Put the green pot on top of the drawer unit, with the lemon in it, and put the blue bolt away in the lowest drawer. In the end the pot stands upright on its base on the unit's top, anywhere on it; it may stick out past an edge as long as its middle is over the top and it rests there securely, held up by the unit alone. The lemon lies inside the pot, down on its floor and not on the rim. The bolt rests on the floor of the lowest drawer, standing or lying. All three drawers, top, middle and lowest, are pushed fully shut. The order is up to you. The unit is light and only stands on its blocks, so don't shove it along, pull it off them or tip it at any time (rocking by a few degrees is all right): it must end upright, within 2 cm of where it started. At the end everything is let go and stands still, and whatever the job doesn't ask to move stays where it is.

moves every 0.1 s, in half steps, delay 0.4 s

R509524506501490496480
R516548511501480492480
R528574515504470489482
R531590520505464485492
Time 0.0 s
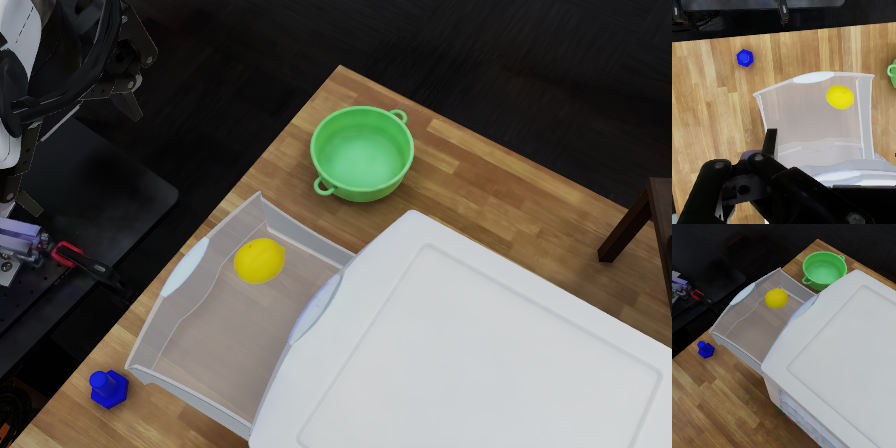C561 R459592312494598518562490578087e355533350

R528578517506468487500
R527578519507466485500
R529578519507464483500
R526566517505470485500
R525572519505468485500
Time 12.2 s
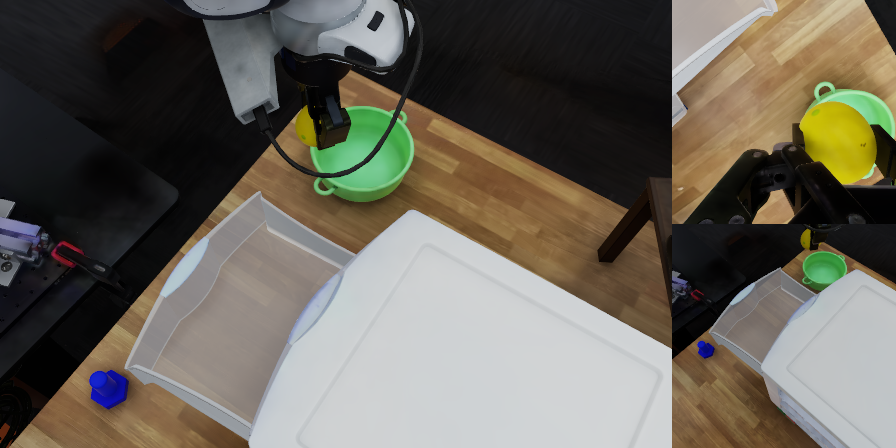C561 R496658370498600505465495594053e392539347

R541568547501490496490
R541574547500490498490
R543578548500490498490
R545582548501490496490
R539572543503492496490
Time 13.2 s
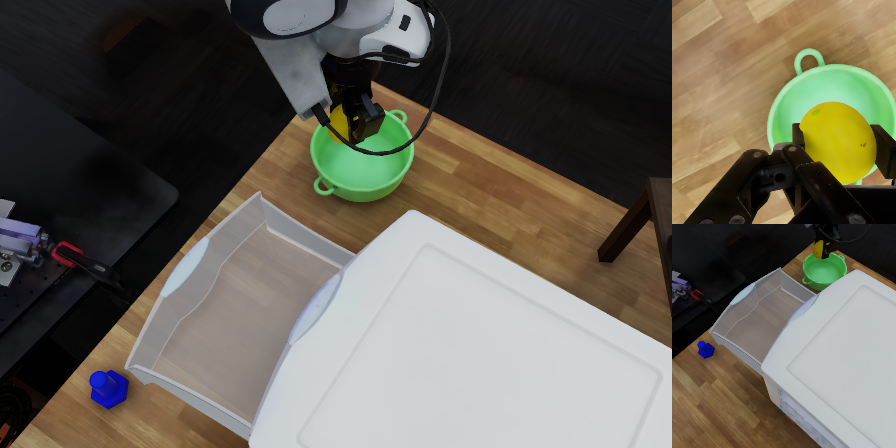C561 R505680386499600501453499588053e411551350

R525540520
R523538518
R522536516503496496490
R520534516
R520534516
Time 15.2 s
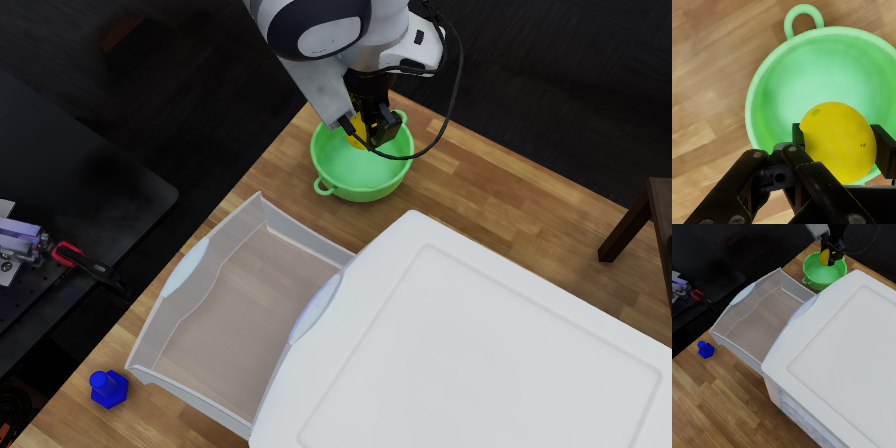C561 R511693393500600500449500586053e421561354

R496498497
R496498497
R496498497
R498522500
R498544502
R497564504
R499572506
R503570509
R505558507
R509540508
R511532508
R513526508
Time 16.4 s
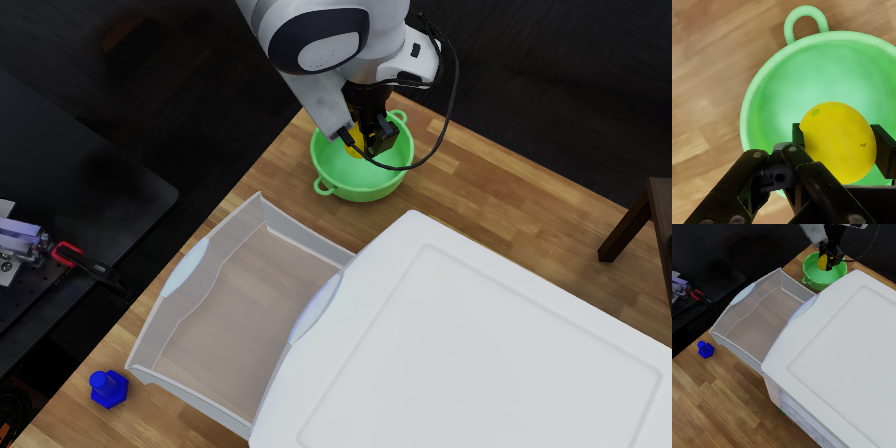C561 R510700393500600500448500585053e423563354

R511526506
R511528506
R511530506
R511530506
R511524508
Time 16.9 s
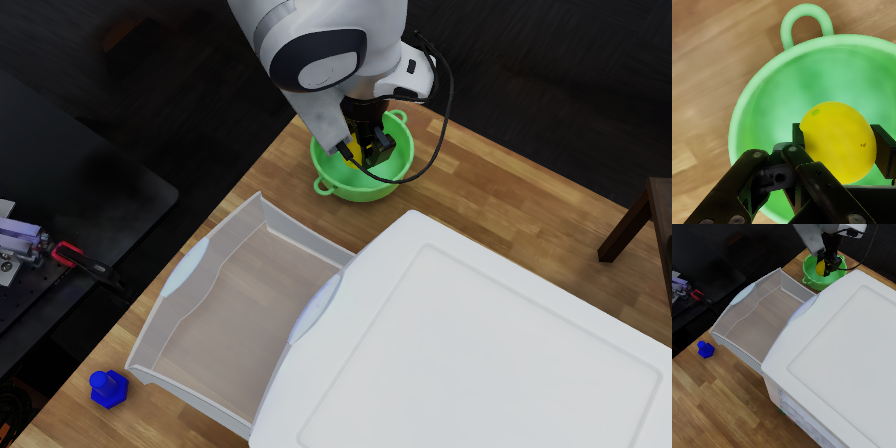C561 R509706393500600500447500585053e426567355

R509518508
R509514508
R509510506
R509510506
R509510506
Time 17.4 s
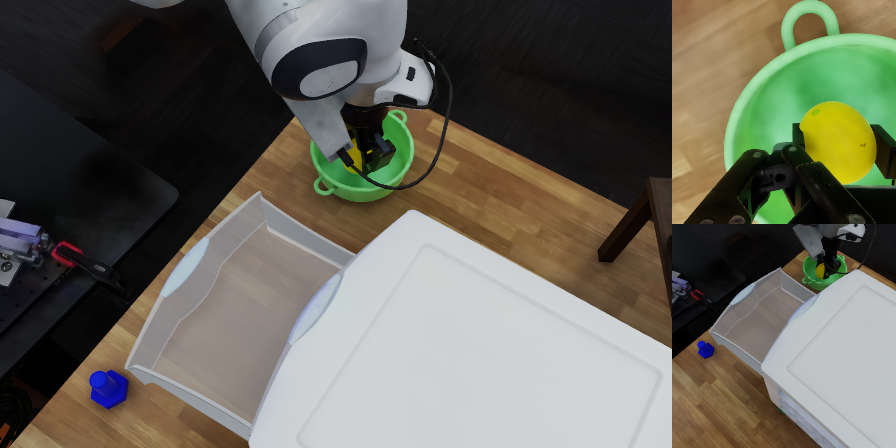C561 R510709393499600500447499585053e427569355

R507510505
R506508503
R504504503
hold
hold
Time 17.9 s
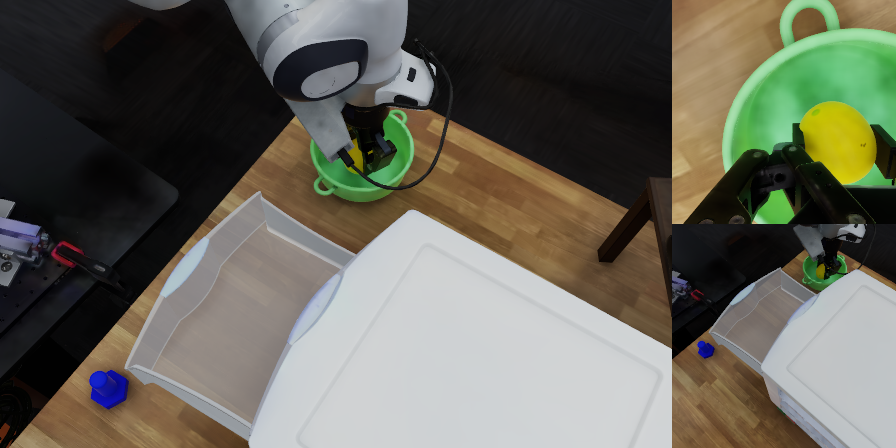C561 R510710393500600500448500585053e427570355

hold
hold
hold
hold
hold
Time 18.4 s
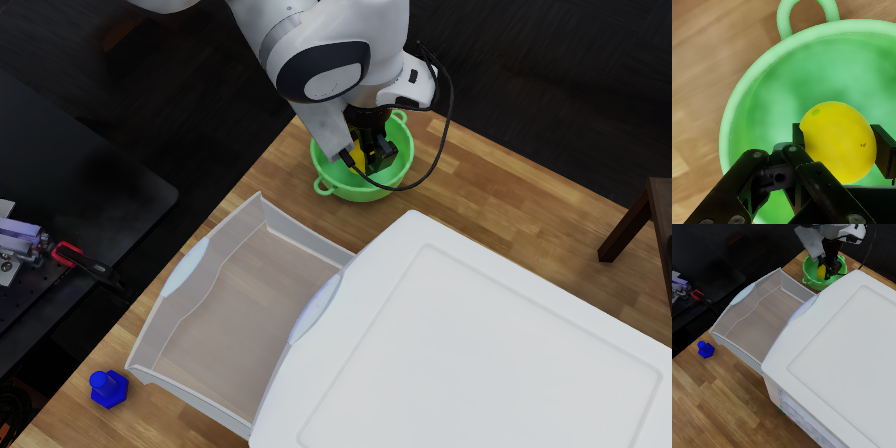C561 R511711394500600500449500586053e428571356

hold
hold
R496498497500500500514
R496498497500500500514
R496498497500500500514
R496498497500500500509
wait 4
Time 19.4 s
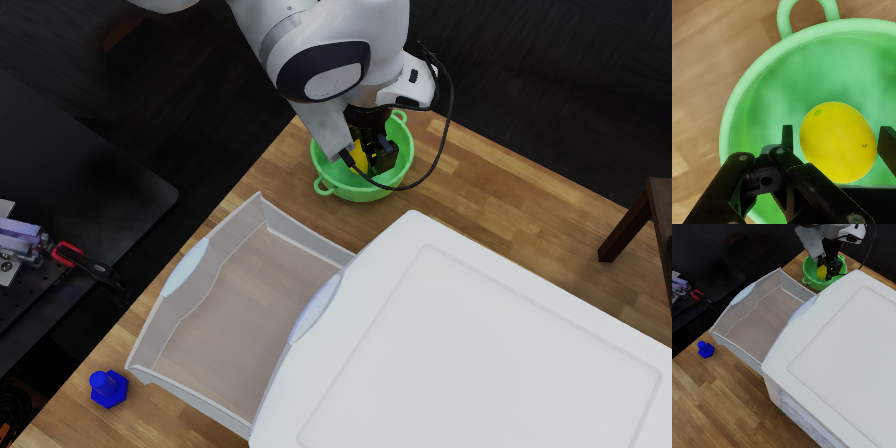C561 R511711394500600500449500586066e428571356

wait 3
R498476500
R500454500
R497424504
R493400505498500502500
R470418531494500501500
R455444551492500501500
R445476564490500500500
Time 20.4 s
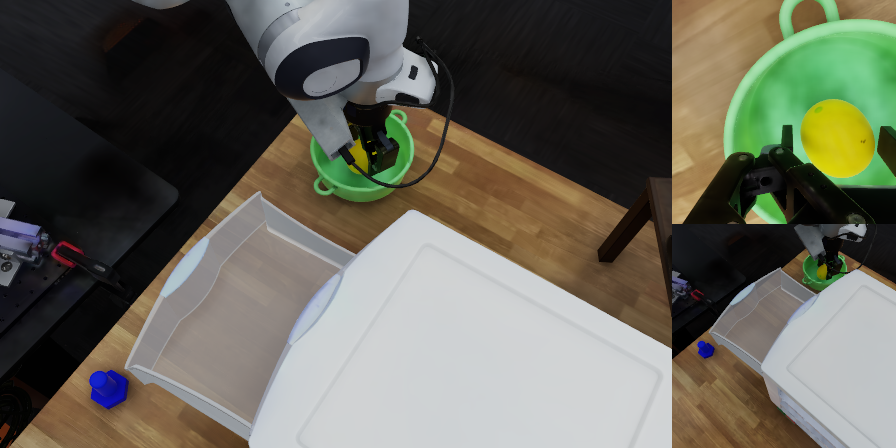C561 R512708394502600500449501586066e427569356

R455496549492500501500
R463504536492502501500
R476504524492502499500
R483502519492502499500
R484500522492502497500
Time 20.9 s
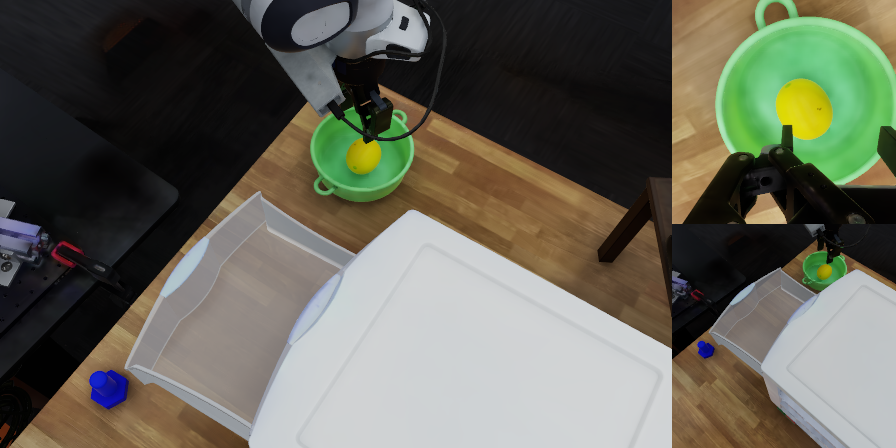C561 R508696400504600497448505585066e421561358

R486498520494502497500
R489498518494500497500
R491498517
R491498517494500499500
R491500517
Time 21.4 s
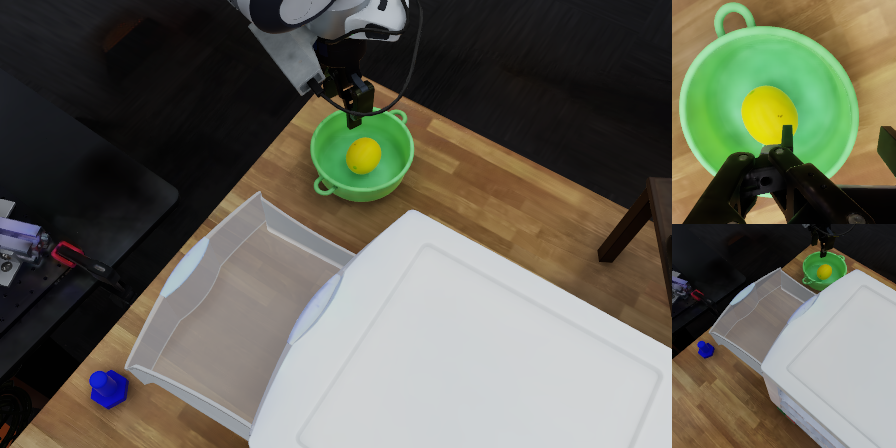C561 R503697406505600493449509585066e419561362

R494500513
R497500508
hold
hold
hold
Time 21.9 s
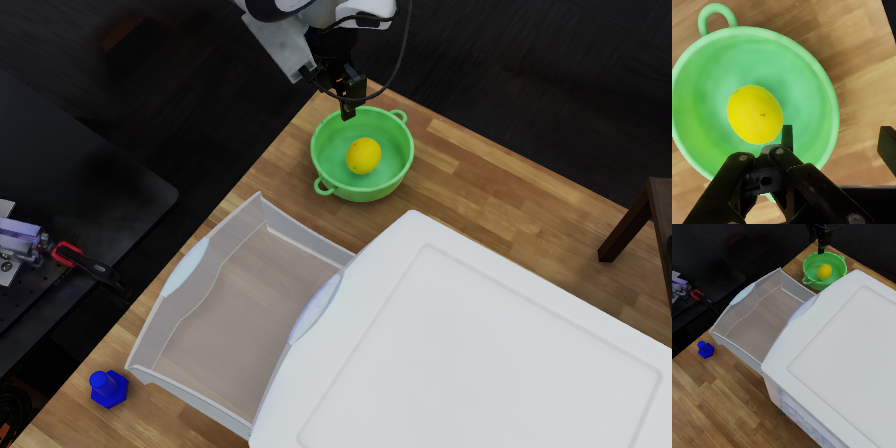C561 R501697409506599491449511585066e418560365

hold
hold
hold
R504498503
R504498501
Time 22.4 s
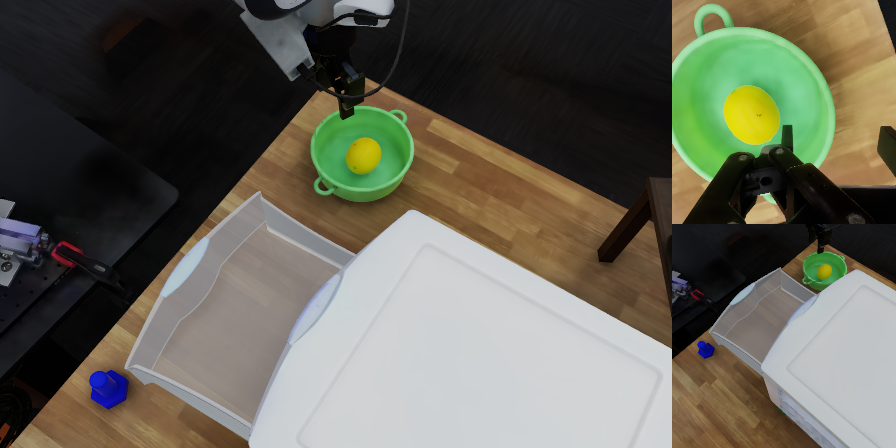C561 R501697410506599490449512585066e418560365

hold
hold
hold
hold
hold
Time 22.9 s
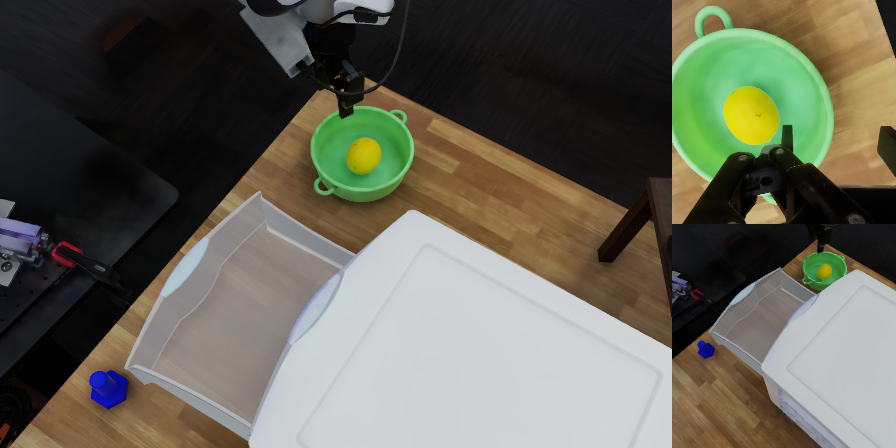C561 R500697410506599489449512585066e417560366

R502516500500500498470
R502530498500500498469
R502542498500500500472
R502548500502500500482
R506548503502500498492
R511536508
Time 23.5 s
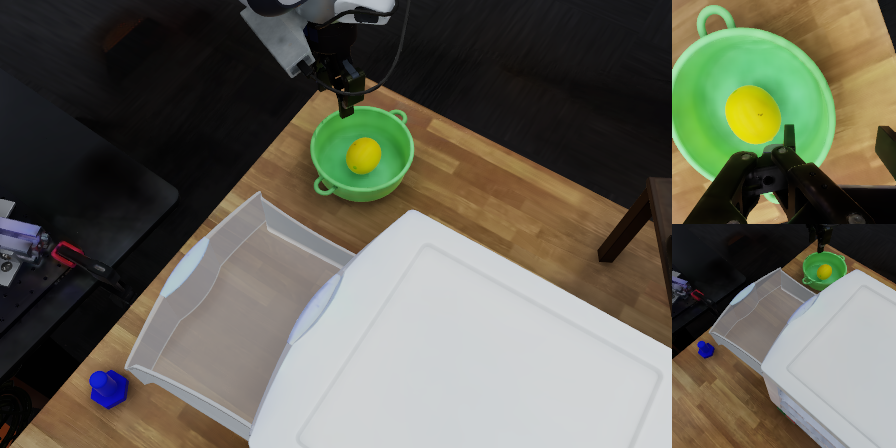C561 R501697410506599489449513585059e418560366

R513532508
R512528510
R512530510
R511532508
R511534508
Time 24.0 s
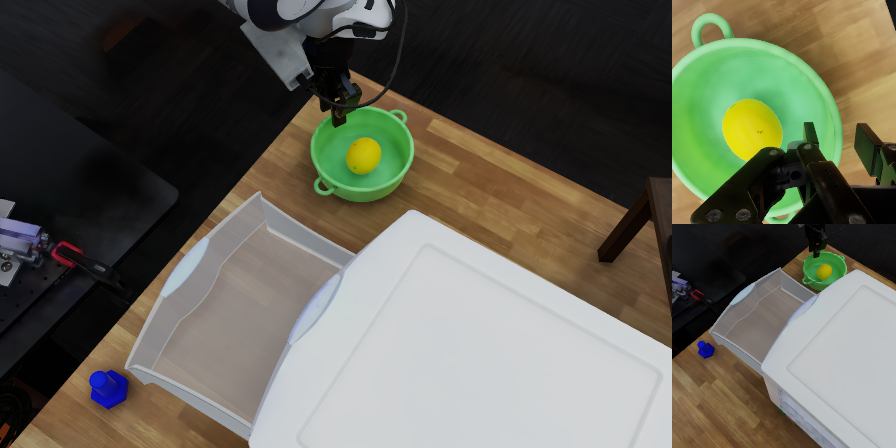C561 R500702408505599487449513585036e419563366

R511528508
R510522510
R510516510
R510514512
R509512510
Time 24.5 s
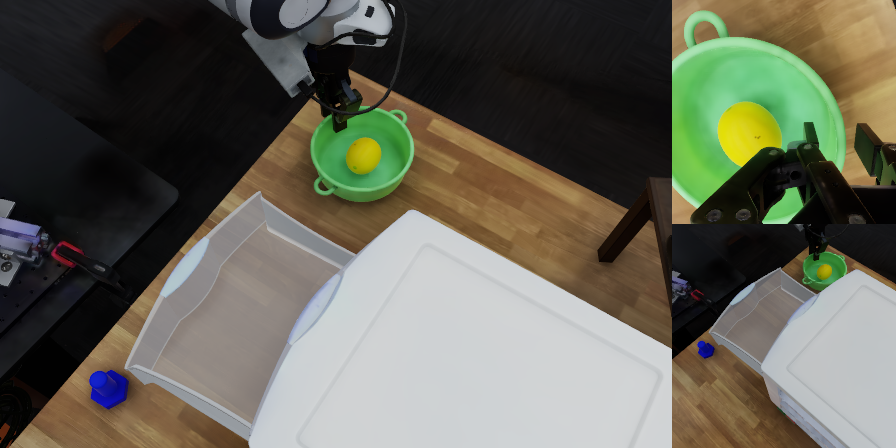C561 R500705408505599487449514585036e421564367

R505510505
R504506503
hold
hold
hold
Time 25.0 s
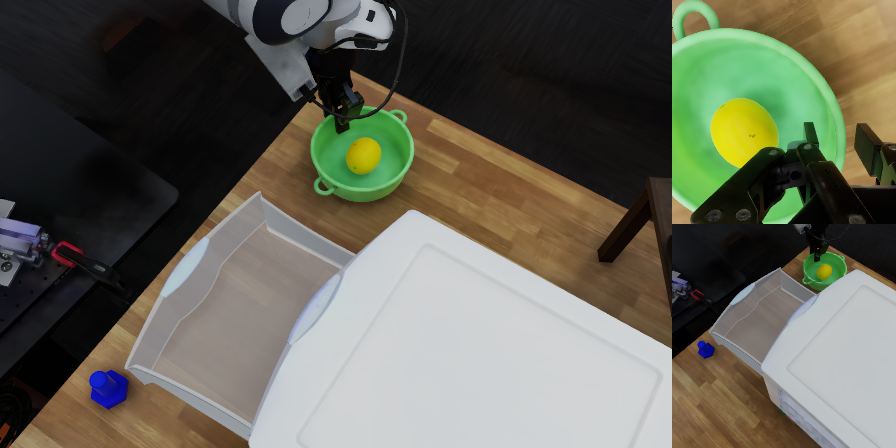C561 R501707409506599489449513585036e422566367

hold
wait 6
R498498498500500500464
R498498498500500500464
R498498498500500500467
R498498498500500500476
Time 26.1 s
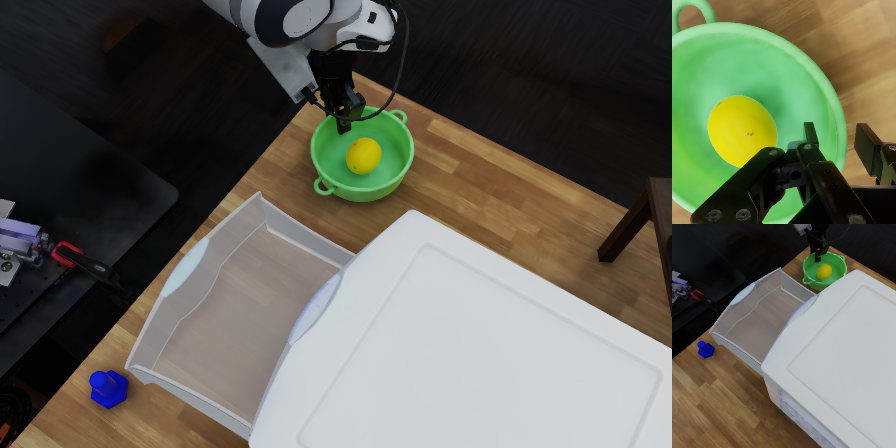C561 R502708409507599489449513585036e422567368

R498498498500500500486
R498498498500500500491
R498498498500500500492
R498498498500500500492
hold
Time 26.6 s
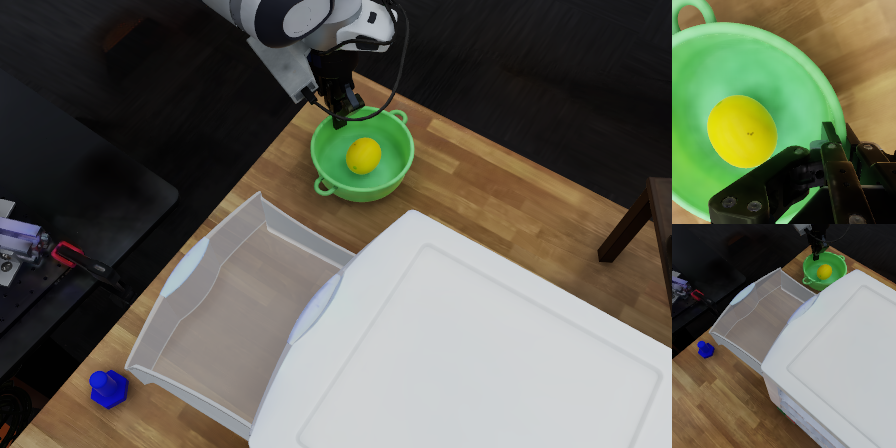C561 R502708409507599489449513585009e422567368

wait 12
R512474490
R524450476
R540416458
R548392443
R551376440
R552370442503498507492
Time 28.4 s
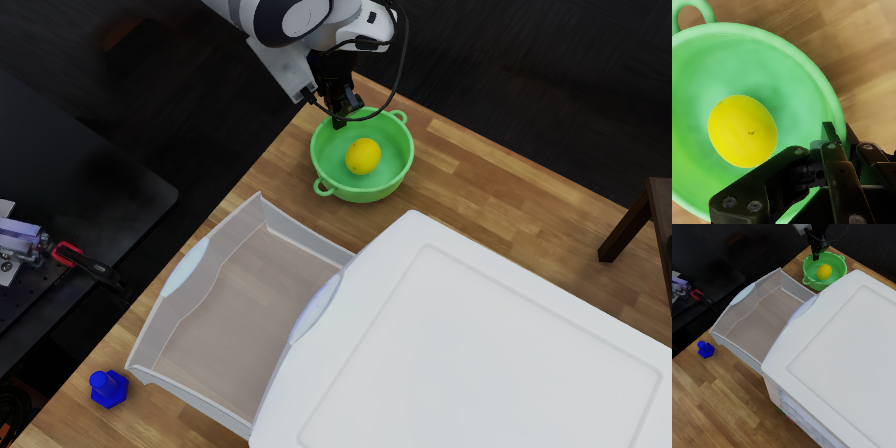C561 R502707408507599489449513585009e422566367

R554370446503498507492
R553374450503496507492
R555378453503496507492
R554380455505496509492
R556380457505496509492
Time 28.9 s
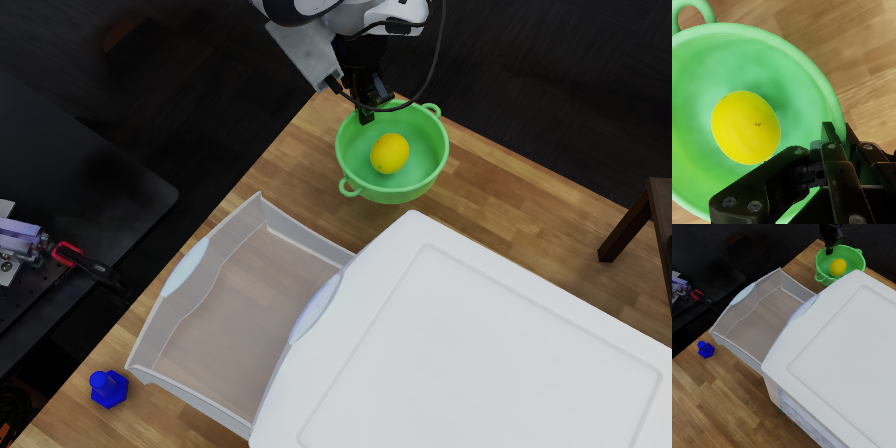C561 R513687396509599488451515586009e417558360

R560380457505496507492
R562380458505496507492
R562380458507496507492
R562382456507496507492
R563382454507494507492
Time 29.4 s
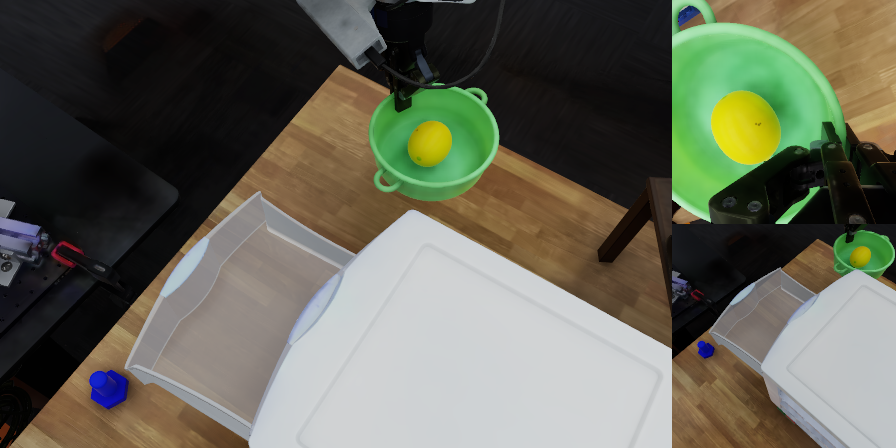C561 R523663383509599487451516586009e413553354

R556388445507492505492
R551394438509490506492
R536410421509486506492
R522422406509482508492
R505446410507480507492
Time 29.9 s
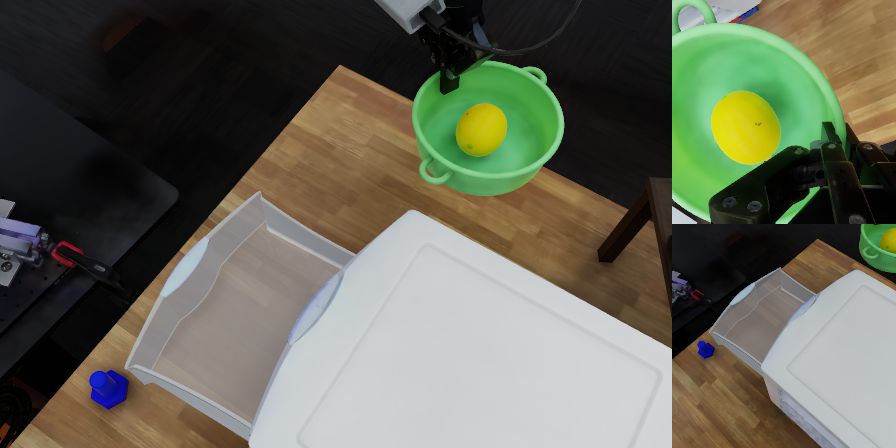C561 R533639370509599486451517586009e412552351

R490462417507480505492
R478474425507480505492
R477486457507484505492
R467496458507482505492
R457502454507482505492
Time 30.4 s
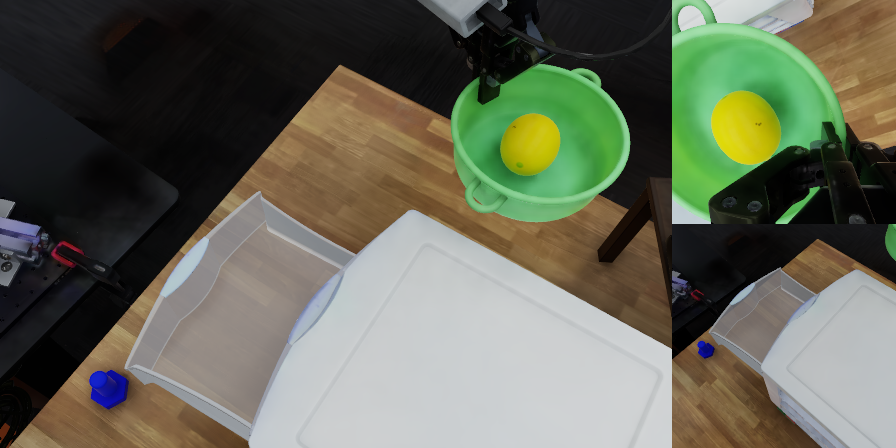C561 R537622351509599486446516583008e412551346

R451504441508480503492
R463504455508484501492
R461504453506482499492
R460506451506480499492
R455506444506478499492
